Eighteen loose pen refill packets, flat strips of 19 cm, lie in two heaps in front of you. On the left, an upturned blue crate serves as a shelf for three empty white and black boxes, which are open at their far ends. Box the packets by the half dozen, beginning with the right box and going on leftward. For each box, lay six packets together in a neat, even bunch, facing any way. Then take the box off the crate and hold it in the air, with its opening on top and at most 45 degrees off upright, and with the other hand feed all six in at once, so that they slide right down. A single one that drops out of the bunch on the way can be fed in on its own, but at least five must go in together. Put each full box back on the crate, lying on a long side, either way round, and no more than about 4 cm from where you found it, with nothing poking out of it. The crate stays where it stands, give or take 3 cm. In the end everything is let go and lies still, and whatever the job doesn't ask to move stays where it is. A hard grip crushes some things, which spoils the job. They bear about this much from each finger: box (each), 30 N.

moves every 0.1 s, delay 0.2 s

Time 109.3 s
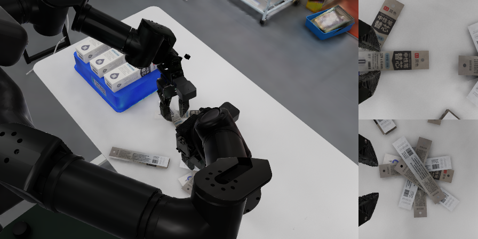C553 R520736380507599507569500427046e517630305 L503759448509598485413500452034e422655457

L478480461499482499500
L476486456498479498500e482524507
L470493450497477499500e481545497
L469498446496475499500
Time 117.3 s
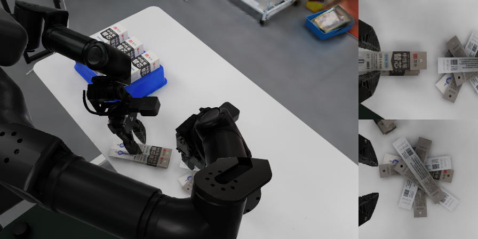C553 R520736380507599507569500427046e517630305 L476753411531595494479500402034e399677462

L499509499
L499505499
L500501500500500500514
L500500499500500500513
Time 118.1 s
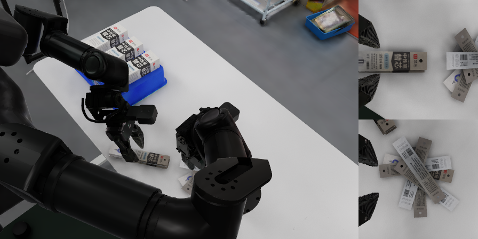C553 R520736380507599507569500427046e517630305 L475757410530595493478500402046e398679461

hold
hold
hold
hold
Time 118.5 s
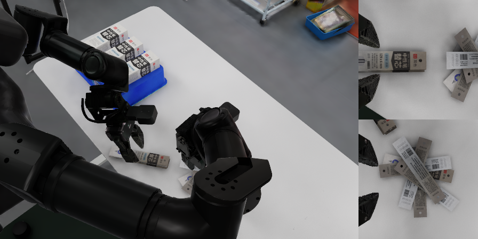C553 R520736380507599507569500427046e517630305 L475757409530595493478500402046e398678462

L500487501
L500474502
L499464517500489500500
L495460532501478501500
R494502505500506500500 L492466541501472501500
R488504510500513501500 L492472540500470500500
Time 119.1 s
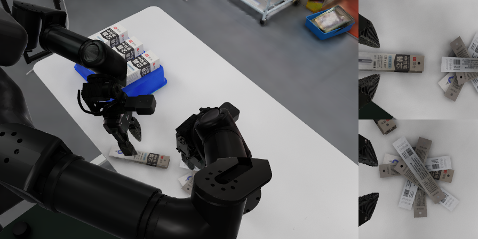C553 R520736380507599507569500427046e517631305 L473744414529596498493500400046e395676465

R477508514499519503500 L489476540499469501500
R473510518499523503500 L488477538499470502500e478484518
R469511520499524503500 L488476542499470501500e479476521
R468511519499525504500 L487474548501471501500
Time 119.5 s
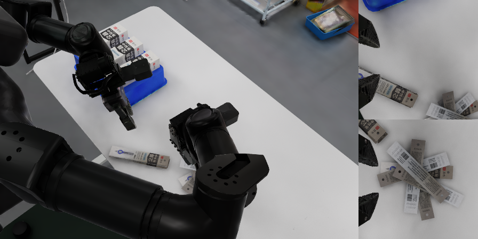C553 R514738386507600505546501411046e518633309 L469734429525596508536499407046e386673471

R468510519499526504500e503522522 L480481555501478501505
R469510520499526504500e501528523 L475487562501486501505e462467520
R466512522500525504500 L470495567501492500510e456466517
R466513522500524504500 L470498568502497500508
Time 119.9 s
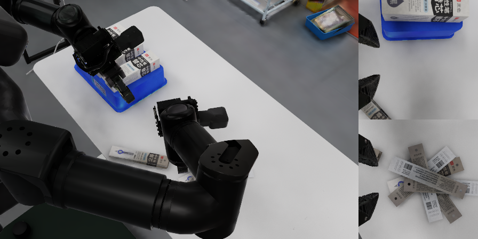C553 R504742395505600501508501400046e519640319 L462727450519597515563499423050e375663478

R467517521499518504500 L468501565501499501511
R471520521499514503500e489543525 L470501563501499500507
R479521517500507501500e487542515 L474499558501498500509
R480522511500503502500 L476499551501498500506
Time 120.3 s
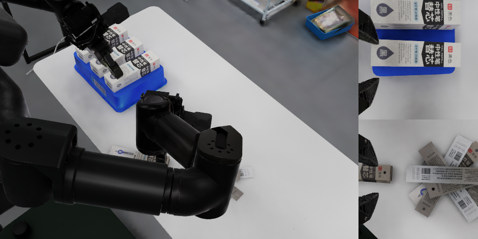C553 R494747404502600500480501402046e518650330 L451727474520597516564500423061e360653482

R490513504 L482499541501499499506
R497504502 L483499535
Re497508496 L491499520
Re497508496 L496498510
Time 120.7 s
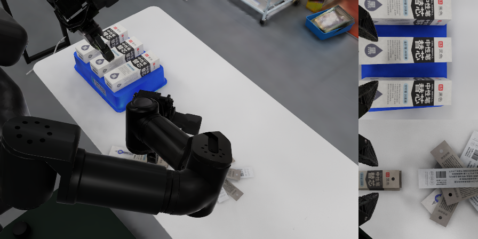C553 R489753406501600500477500403046e515659334 L443727490520597516564500424068e353649482

R497502499 L500499502
L500499502
L500499502
L500499502
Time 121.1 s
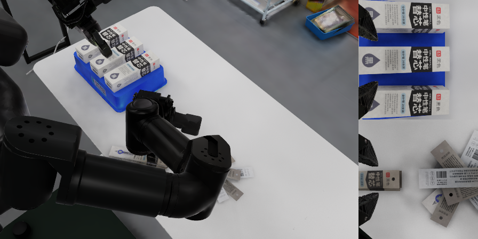C553 R489753407500600500477500403046e515661333 L442727492520597517565500424069e352649482

L500499502
hold
hold
hold
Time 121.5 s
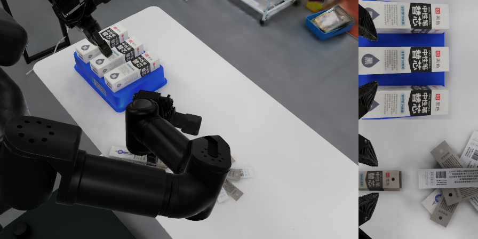C553 R489753407501600500477500403046e514661333 L442727493520597517565500424069e352649482

hold
R504507499 L502510503
R507514498 L505521505500499501500
R506519497 L503530500
R503520496 L501532496
R500517497e494513496 L498526496
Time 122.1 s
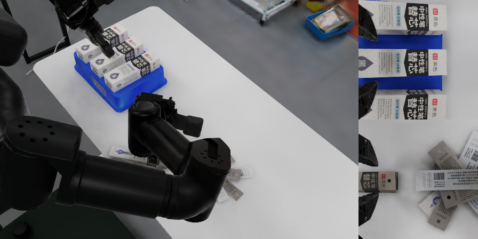C553 R491757407501600501477501403046e514663332 L444733495520596518566501425069e353650482

R499513498e494513495 L499520496
R498507499500500501476 L500511497499500500480
R498504498500500501476 L500505497499500500480
R498502499500500501479 L500502498500500500484
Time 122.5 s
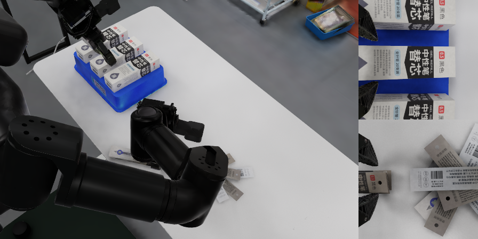C553 R491761406501600500477500403044e512666331 L443740495519597517566500425066e355653481

R499502499501499500487 L499502498500500500494
R499502499501499500488 L499502498500500500495
R499502499500500500488 L499502498499500501495
R499502499 L499502498499500501495
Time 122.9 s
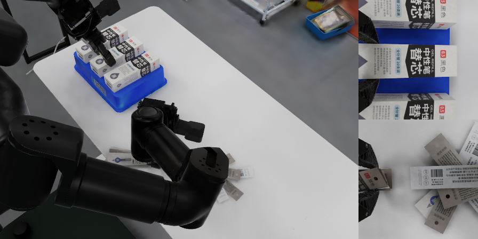C553 R491760406500600500478500403035e512666331 L444740495520596518566500425055e355653481

R499502499 L499501498500501500505
R499502499 L499501498
R499502499 L499502498
R499502499 L499502499
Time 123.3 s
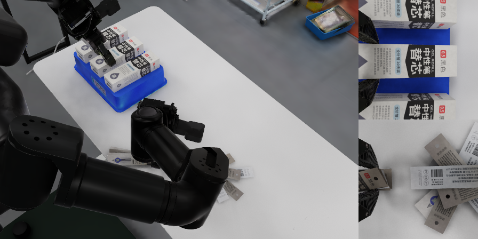C553 R491760406500600500477500403035e512666331 L444740495520596517566500425055e355653481

R499502499
R499500498500500500514
R500498498
R500497498
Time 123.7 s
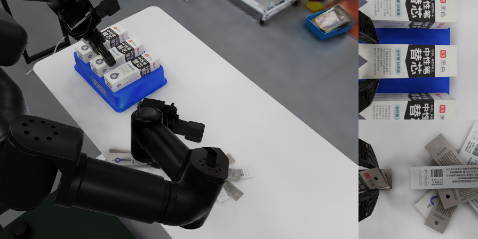C553 R491760406500600500477500403036e513665331 L444740495520596517566500425055e355653481

R500496499500500500496
R500494500
R501492500
R502485500500500500504
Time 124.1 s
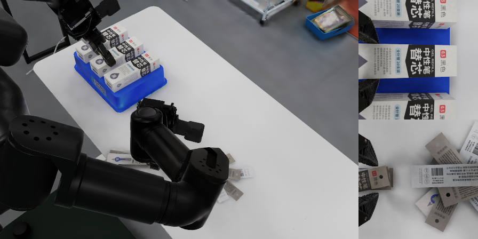C553 R491759405500600500477500403042e513665330 L444740495520596517566500425055e355653481

R501479501
R489475504501499498506
R476474506500498496500
R460481507499496495500
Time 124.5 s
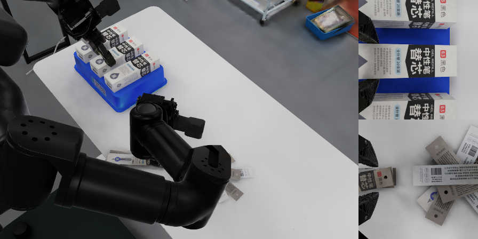C553 R490752405502600499477500403045e513663333 L444740495520596517566500425055e355653481

R454488508500495494500
R455493505499495495500e490494551
R461494504498496496500e489488552
R472493505499496495500
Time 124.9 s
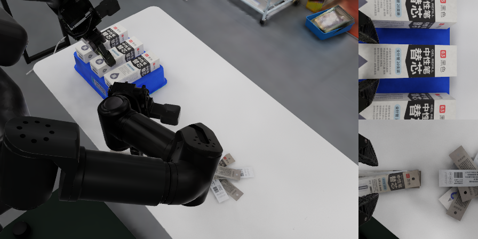C553 R474746408508600498481500402046e511663346 L444740495520596517566500425055e355653481

R476495504500497496500
R487498501500498497500
R496499500e498494509
hold
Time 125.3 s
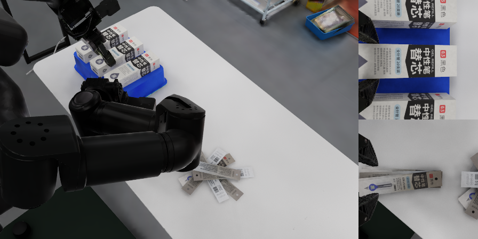C553 R464744410514599498484500401046e507660360 L444740495520596517566500425055e355653481

hold
hold
hold
hold
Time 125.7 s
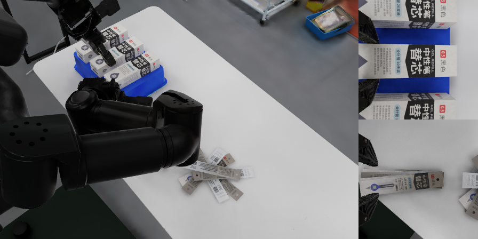C553 R464744410514599498484500401046e507660361 L444740495520596517566500425055e355653481

hold
R504509499500500500523
R508518497500499501523
R512529494499499501518
R513534493499499500507e502511486
R508532494e498510493
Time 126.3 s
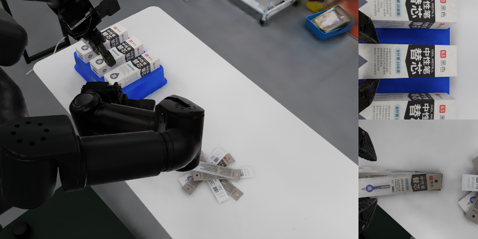C553 R467750410514599499486501401068e507662358 L444740495520596517566500425055e355653481

R503528495
R500521497
R499517497
R499510499
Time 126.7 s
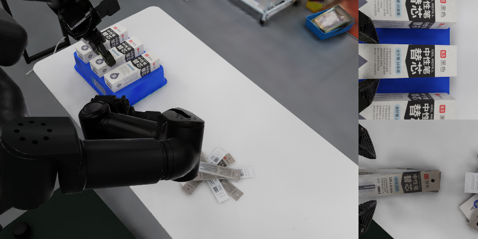C553 R469761408514599499487501401069e506666355 L444740495520596517566500425055e355653481

R499506498
R499503499499500501492
R499502499499500501492
R500500500500501500486
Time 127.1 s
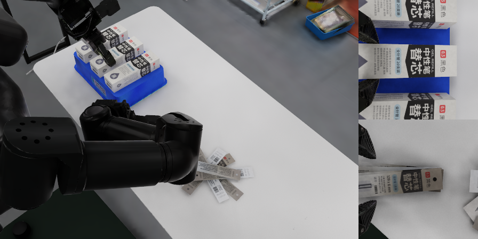C553 R469763408514599498487500401068e506667355 L444740495520596517566500425055e355653481

R500499499500501500490
R499498499500500500486
R499497500500500500490
R500497500500500500486
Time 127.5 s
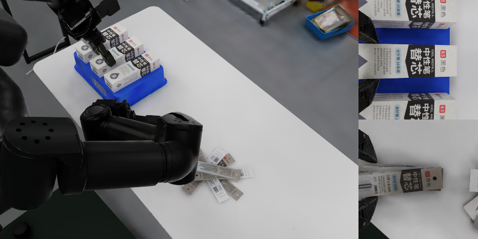C553 R469763408514599498486500401054e506667355 L444740495520596517566500425055e355653481

R501498501500500500490
R501498500500500500480
R501498500500500500483
R501498501500500500488
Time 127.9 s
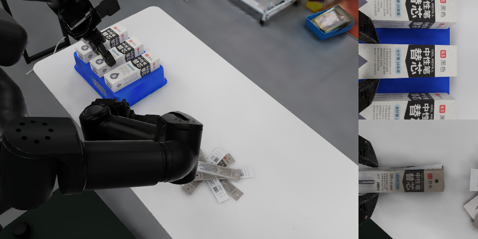C553 R469762408514599498486500401039e506667355 L444740495520596517566500425055e355653481

R501499501500500500492
R501499500500500500492
R501499500500500500492
R501499500500500500518
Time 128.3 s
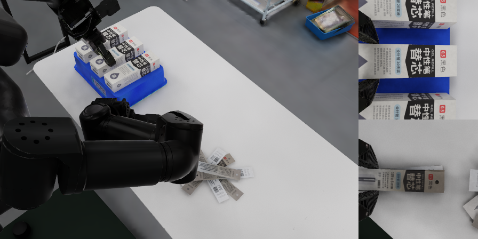C553 R469762408514599498487500401035e506667355 L444740495520596517566500425055e355653481

R500499500500500500518
R500499500500500500515
R500499500500500500506
hold
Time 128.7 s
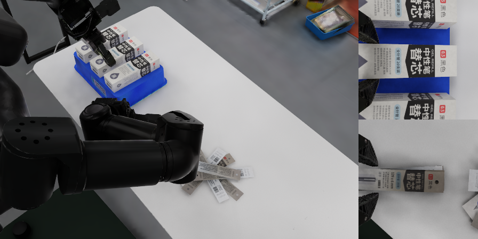C553 R469761408514599498487500401050e506666355 L444740495520596517566500425055e355653481

hold
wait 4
R512501499500500502506
R523501497501500504506
R535501497501502505505
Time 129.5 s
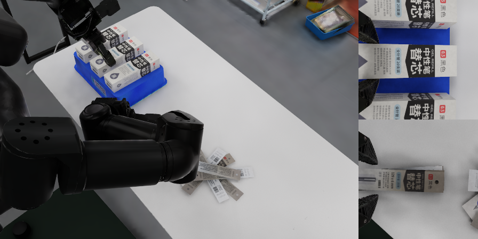C553 R470761408512599498488499401052e508666352 L444740495520596517566500425055e355653481

R536500496501501506500
R537500498502501505500
R536500497501501504500e506499465
R528500498501501503500e502503472
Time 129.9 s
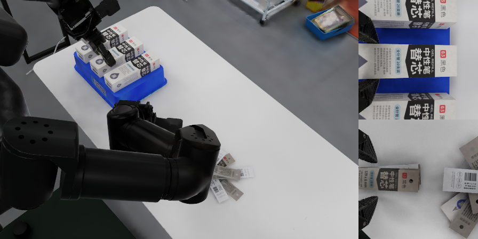C553 R483762406504600499487500401057e513663340 L444740495520596517566500425055e355653481

R520502497501502503500
R508502498500501502489
R504501499500500501489
R499501500500499501491
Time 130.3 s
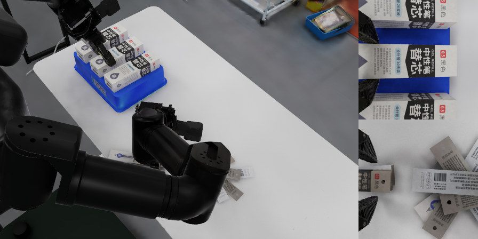C553 R491762405501600500486500401055e514662332 L444740495520596517566500425055e355653481

hold
hold
hold
hold
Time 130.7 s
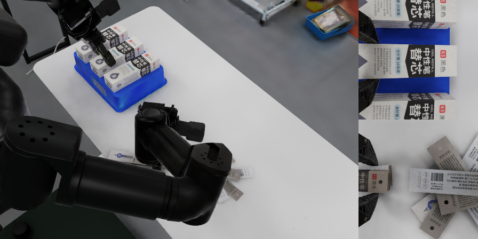C553 R491762405500600500486500401046e514662331 L444740495520596517566500425055e355653481

R499500500500500500476
R499500499500500500476
R499500499500500500481
R499501496499500500489e498505497
R499501496499500500489e498505497
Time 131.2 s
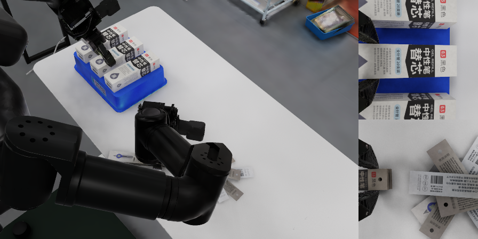C553 R491761406500600501487501401034e514662331 L444740495520596517566500425055e355653481

R499502498499500500489
R499501498
R499501498
R499501498
